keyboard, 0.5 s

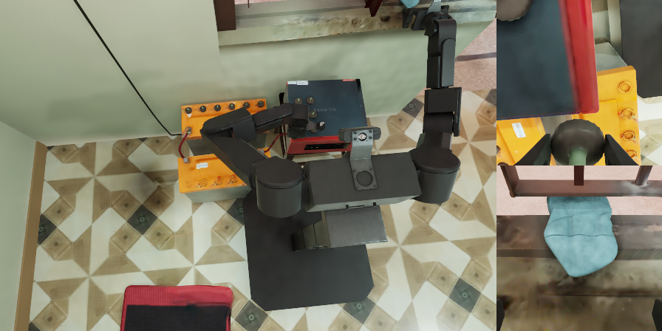R 622 900 868, -8 47 88, 100 -1 9, 99. L 190 1170 497, 0 100 0, -7 0 -100, 35. Camera 1837, 0 96 29, 100 0 0

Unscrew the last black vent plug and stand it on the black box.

L> d25 f14 w25 x3
